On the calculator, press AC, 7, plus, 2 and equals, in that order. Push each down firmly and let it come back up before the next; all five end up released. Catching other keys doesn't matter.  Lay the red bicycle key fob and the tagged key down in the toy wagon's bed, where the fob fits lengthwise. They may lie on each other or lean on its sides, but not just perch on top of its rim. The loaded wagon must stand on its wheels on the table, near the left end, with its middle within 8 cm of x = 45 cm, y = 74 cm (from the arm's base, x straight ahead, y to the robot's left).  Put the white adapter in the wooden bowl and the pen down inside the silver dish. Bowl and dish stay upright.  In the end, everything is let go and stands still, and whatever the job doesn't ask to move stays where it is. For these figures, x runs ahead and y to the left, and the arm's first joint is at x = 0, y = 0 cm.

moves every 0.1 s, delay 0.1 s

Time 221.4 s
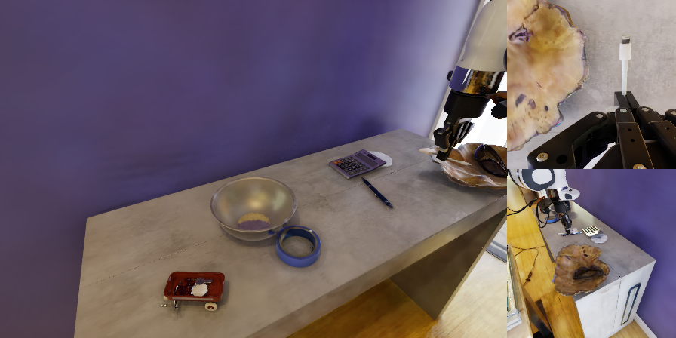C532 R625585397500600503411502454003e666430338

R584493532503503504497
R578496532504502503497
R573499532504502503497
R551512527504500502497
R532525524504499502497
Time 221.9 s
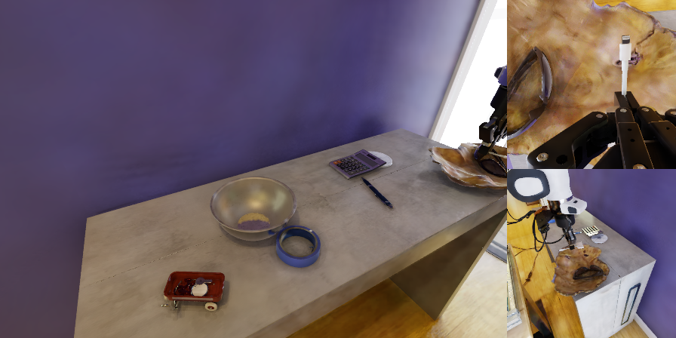C532 R657585405498600503408500460003e674429339

R514534521503498501497
R504540519502497499497
R499537520502497499497
R496533523502497499497
R496526525
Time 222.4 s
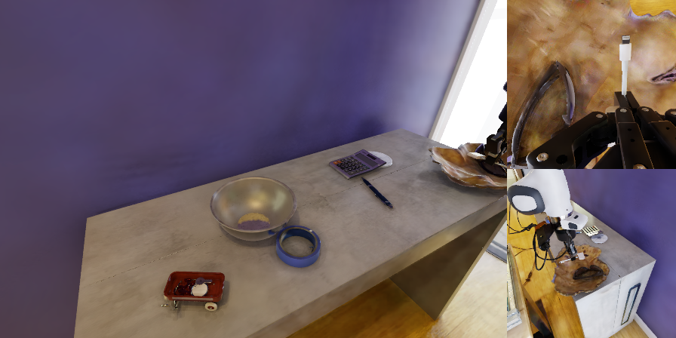C532 R664595405497600505408499461003e671433349

R495521525
R495516525
R494513524
R495509522
R495506521
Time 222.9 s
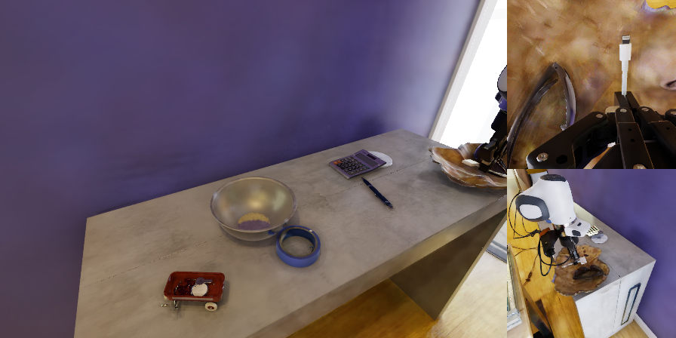C532 R664601407498600504408500460003e669437357

R495504520
R495503519503499501497
R494502519503499501497
R495502519502498501497
R496503516
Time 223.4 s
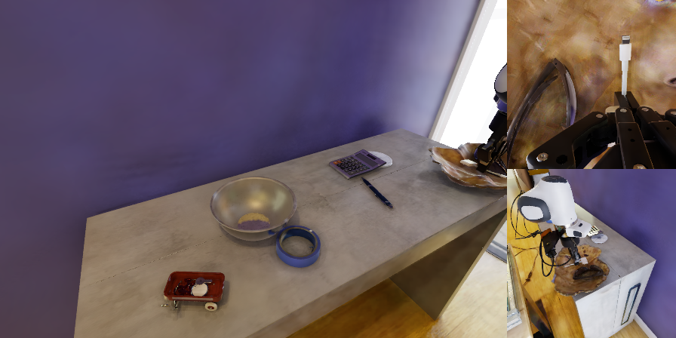C532 R663602408497600505408500460003e669438359

R497503511
R498503505
hold
hold
hold
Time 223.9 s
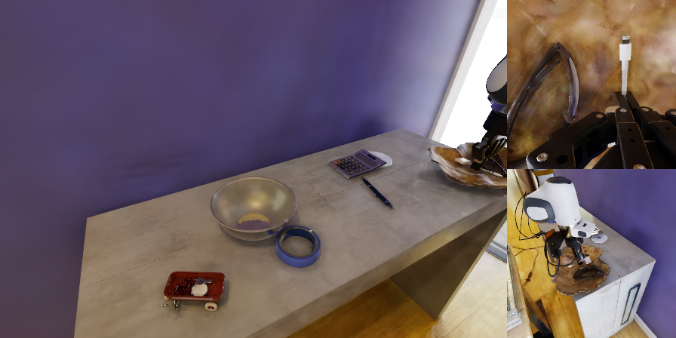C532 R663603412497600506409500459003e669439361

hold
hold
R500499499500500500519
R500499499500500500519
R500499499500501500517
R500499499500501500507
